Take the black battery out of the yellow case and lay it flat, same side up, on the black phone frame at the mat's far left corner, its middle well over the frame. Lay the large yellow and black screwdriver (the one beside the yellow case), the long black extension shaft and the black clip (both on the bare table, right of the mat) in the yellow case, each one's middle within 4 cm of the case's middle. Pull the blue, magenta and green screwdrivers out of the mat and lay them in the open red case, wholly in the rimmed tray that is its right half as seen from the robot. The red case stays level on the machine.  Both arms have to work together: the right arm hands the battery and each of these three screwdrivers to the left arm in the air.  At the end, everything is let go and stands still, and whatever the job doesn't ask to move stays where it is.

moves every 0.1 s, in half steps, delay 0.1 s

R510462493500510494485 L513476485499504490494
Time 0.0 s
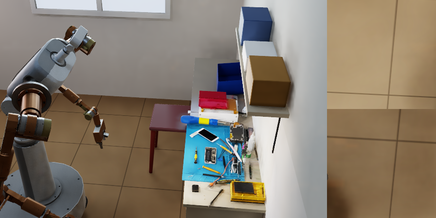C535 R403931544514599499496500400084e319814544 L395930768512599500495500400084e319805776

R523422481497520488485 L531452476501508480494
R526402474497522484495 L536436466498512474500
R526394472497520482500 L542428463496516470500e465462520
R526398470495518480500 L542426463496522472500e475464542
R526404472493514478500 L544426465496526474500
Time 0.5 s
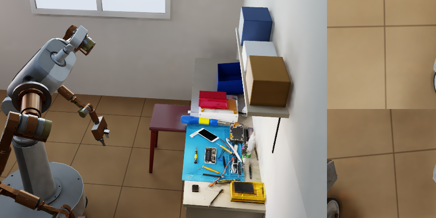C535 R409910541526596495479500402070e311810547 L404916759532595494485499401080e313799776

R524412474493510480500 L544430465496528474500
R522418475493508480500 L544432467494530476500
R523424477493504480500 L542436469495532480500e517484585
R521428477493500480500 L544438471495534480500
R521434477493498480500 L544440473493534482500
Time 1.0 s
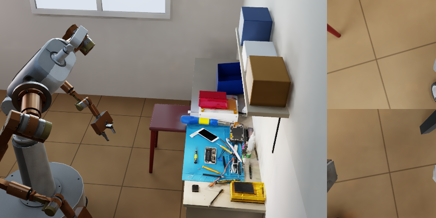C535 R416887535545589487473500404070e302802550 L417896748549583476457500410080e315793794

R519438479495496482500 L542440473493534484500
R519442479495494482500 L545440475493536486500
R521444479493492482500 L543442475493536488500
R519448479493490484500 L545444475493538490500
R519448481495490484500 L545444475493538490500
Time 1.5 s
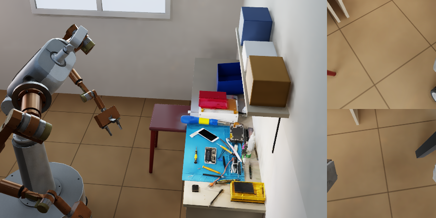C535 R422872531559580487477501403070e296795543 L427880739547575453430498428080e335789821

R519450481495488484500 L549442479495538490500
R519452481495486484500 L547444477496538492500
R517454481495486484500 L549442479496540494500
R517456483497484486500 L549442479496540494500
R517458485497482488500 L553442481500538496500
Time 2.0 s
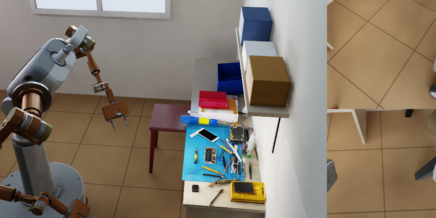C535 R426861528570571492488501401070e293789529 L437866732532569436412498453080e369781843

R519456483497480488500 L555442481500538496500
R513468487498484492500 L545454489502528496500
R507480490498490496500 L536470498504518496500
R510482493498492496500 L526476494502514498500
R510482493498492496500 L528476496502512498500
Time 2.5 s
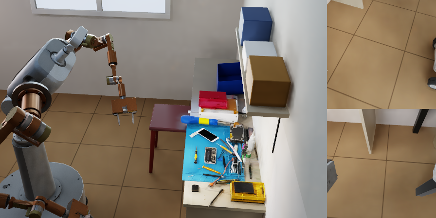C535 R429853525576565501500501400070e294781510 L445855727515568428402498478079e407766849

R508482493498492496500 L526476496502514498500
R508484493498492496500 L524478496502512496500
R508486494498492496500 L530474496504510496500
R508484495500490498500 L524476494504512498500
R508484494500490498500 L528474494504512498500
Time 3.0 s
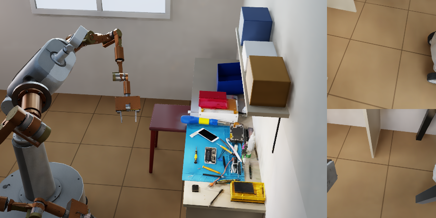C535 R431849524578562507508501400070e297775500 L449849724506569428400499491079e422757847

R510482493498490498500e512482469 L528474494504512498500
R508484496498492498500e510484473 L528474494504512498500
R508484494500492498500 L526476494504510500500e512498493
R506488496498494498500 L518484499502506500500e500506498
R506488496498494500500e511488479 L512486499504506500500
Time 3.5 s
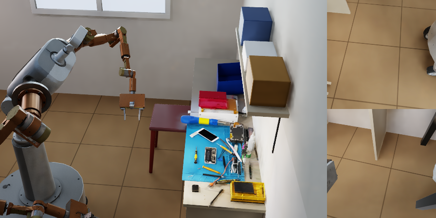C535 R433845523578561512515501401070e301769490 L455843722500571429400500500079e430754844

R508486495498492500500 L514482499506510498500
R508484495498490500500 L520478495506510498500
R508484496498490500500 L522476495506510500500
R510484495498490500500 L522476495506510498500
R510482495498490500500 L522476497506510498500e509514489
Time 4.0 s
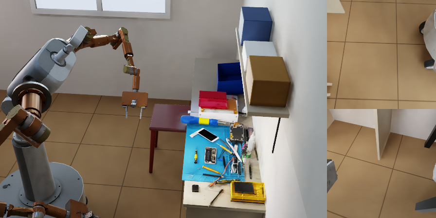C535 R434843522576562518522501403070e307762480 L457839721493575434400499509079e434755842

R506486498498492500500 L518482499506508498500e503516492
R512474495498484504500 L528464492516514497500
R519458491497474508500 L545442487528522494500
R521452491493472512500 L555430483531518490500
R518456493491474519500e610390425 L551434485533512490500
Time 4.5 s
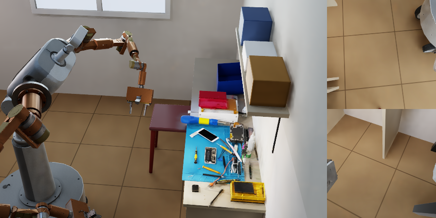C535 R438835520569567528537501407069e323745464 L465829719487586450403498522079e444758833

R516458495489478521500e599404448 L545440489535504490500e573512425
R514462497487482521500 L542446491535500488500e571512419
R506480502491488513500 L522470495520500493500
R502494502496496502500 L510488499506500496500
L504498506
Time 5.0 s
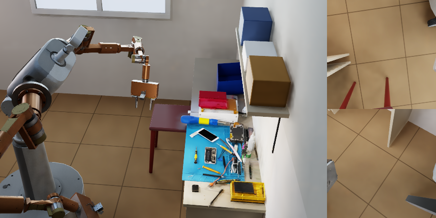C535 R440828518556577530548500412069e341728454 L472818716492595470403499524079e458760819

Re508492497 L504500504
R500498504e510490497 L504500504
L504498506
L502498504
hold
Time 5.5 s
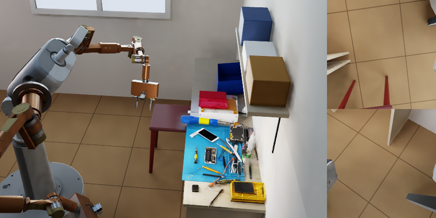C535 R439828518556577530548500412069e341727454 L473819716492595470403499524079e458760819

hold
R506500496500500502500e516488495
R521498483496500504500e535482490
R540496469489500509500e561478486
R564492460483502511500e589476484
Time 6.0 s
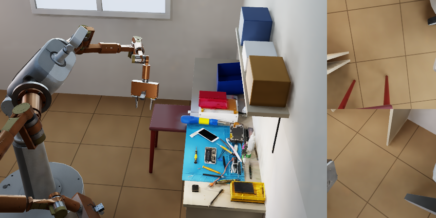C535 R443827516554579529548499412069e347725453 L473819716492595470403499524079e458759819

R588486460481504511500e617472484
R610478471481506511500e640474491
R628470490481508509500e658480502
R641462515482512505500e673490515
R645460547484516503500e682504532
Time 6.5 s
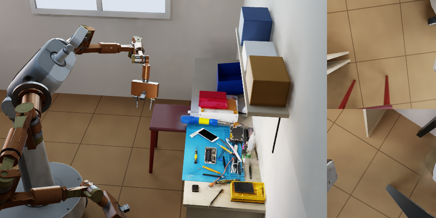C535 R470821509548587510541488410069e380720451 L473819716492595470403499524079e458759819

R639462579490518503500e684520548
R629462608498522500500e677532565
R615462629504524498500e664546580
R591470642508526497500e646558589
R567476644512526501500e626564594
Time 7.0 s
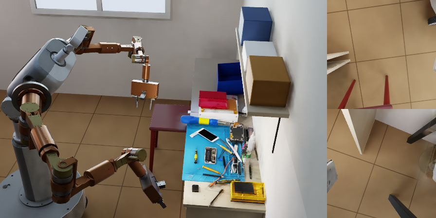C535 R504810533547588497520485403069e424727466 L473819716492595470403499524079e458759819

R547480637516526503500e604564592
R528486622516524503500e582562585
R514492599514520505500e561554574
R504496574510516505500e541542556
R501498544506510504500e522524535
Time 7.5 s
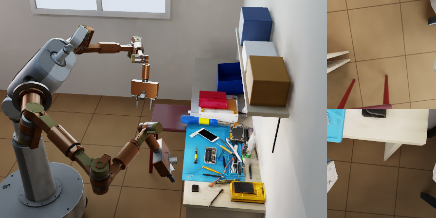C535 R514805564544590498499498400069e448741487 L473819717492595470403499523079e457759820

R501500518e507510512
hold
hold
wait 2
L512478493498496500500e506492498
L537422476492486500500e521472489
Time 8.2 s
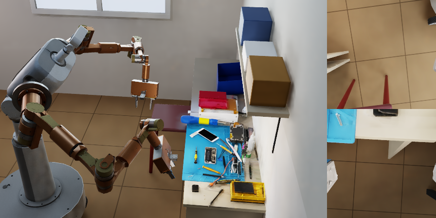C535 R514805568543590498496500400069e451744491 L473817717492595471403499522079e459757819

L556358461486478501500e535450480
L553320455482476501500e539434478
L538326462482480501500e533434480
L521378477488488501500e521454487
L508448492494496498500e508482496
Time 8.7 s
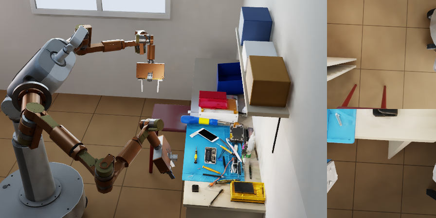C535 R514805568543590498496500400069e451744491 L484782708497591458400499505079e465747815

L500490498
hold
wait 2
B505501500
B510501500
B515502499
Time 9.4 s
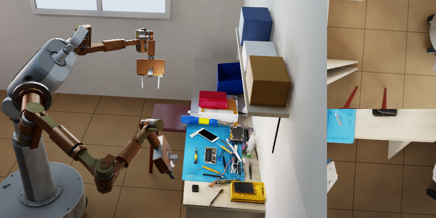C535 R515805568543590498496500400069e451744491 L484778707498590456400500504079e467744814

B518502499
B519502499
B519502499
B519502499
B519503499
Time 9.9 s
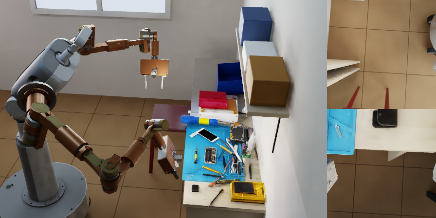C535 R520805567543590498496500400069e456744491 L490778707498590456400500504079e472744814

B519503499
B519503499
B520503499
B520502499
B520502498
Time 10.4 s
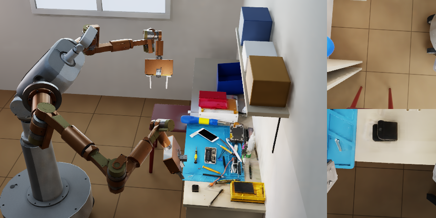C535 R526805567543590498496500400069e462744491 L496778707498590456400500505079e479744814

B519502498
B519503499
B519503499
B519503499
B519503499
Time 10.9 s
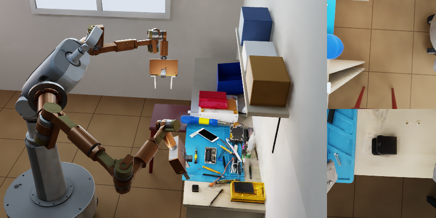C535 R532805567543590498495500400069e468744491 L503778707498590456400500505079e486744814

B519502499
B519502498
B519502499
B520503499
B520503498
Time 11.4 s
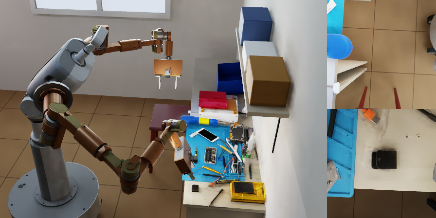C535 R538805566543590498495500400069e474744490 L510778706498590456400500505079e493744813

B520503498
B519503499
B519502499
B519502499
B519502499
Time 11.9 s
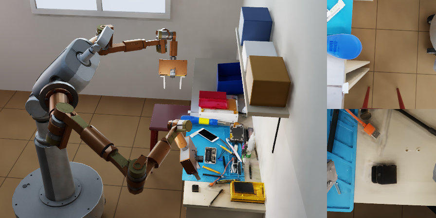C535 R544805566543590498495500400069e480744490 L516778706498590456400500505079e500744813

B519503499
B519503499
B519503498
B519503498
B520502499
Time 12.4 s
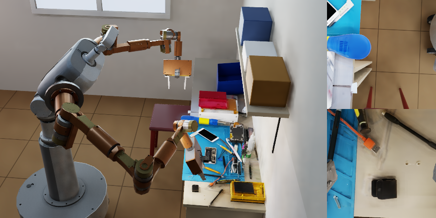C535 R550805566543590498494500400069e485744490 L522778706497590456400500506079e506744813

B520502499
B520502499
B519503499
B519503498
B519503499
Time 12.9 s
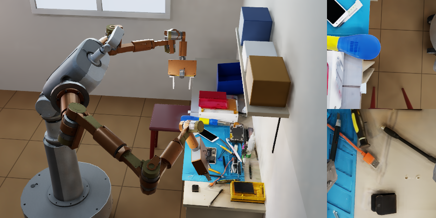C535 R556805565543590497494500400069e491744490 L529778705497590456400500506079e513744812

B519502499
B519502499
B519502498
B519503498
B519503499
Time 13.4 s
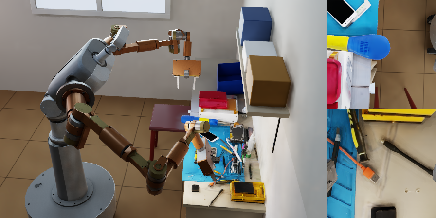C535 R562805565543590497494500400069e497744489 L535778705497590456400500506079e519744812

B520503499
B520503499
B520502499
B519502498
B519502499
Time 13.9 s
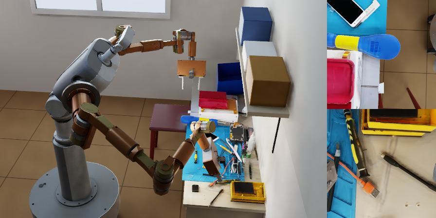C535 R569805564543590497494500400069e503744489 L542778704497590456400500507079e526744812

B519503499
B519503499
B519503499
B519503499
B519502498
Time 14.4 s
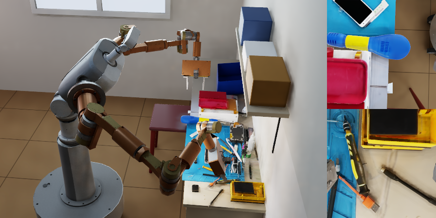C535 R574805564543590497493500400069e508744489 L547778704497590456400500507079e532744811

B519502498
B520502499
B520503499
B520503499
B519503499
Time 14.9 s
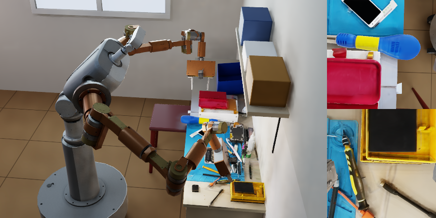C535 R580805563543590497493500400069e514744488 L554778703497590456400500507079e539744811

B519503498
B519502498
B519502499
B519502499
B519503499
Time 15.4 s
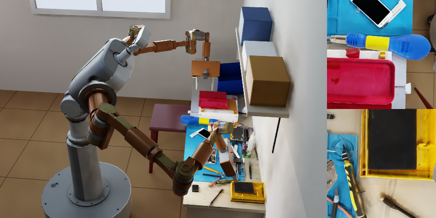C535 R586805562543590497493500400069e520744488 L561778703497590456400500507079e547744810

B519503499
B519503498
B520503498
B515502499
B510501499
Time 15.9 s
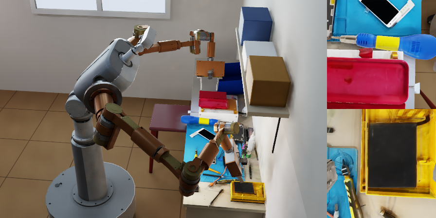C535 R592805562543590497492500400069e525744488 L567778702496590456400500508079e552744810

hold
hold
hold
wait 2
R503508492502500496500e491502489
R511528471505502489500e471508469
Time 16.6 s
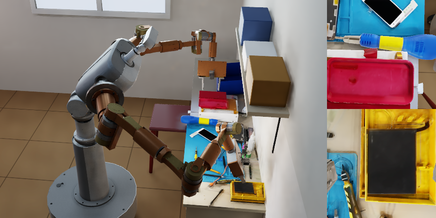C535 R594806561544590497492500400069e524744485 L568778702496590456400500508079e554745810

R517548448506502483500e451514449
R514556436508502481500e440512442
R506548439506500483500e440506445
R500532458503498490500e460502464
R498514482e483500486
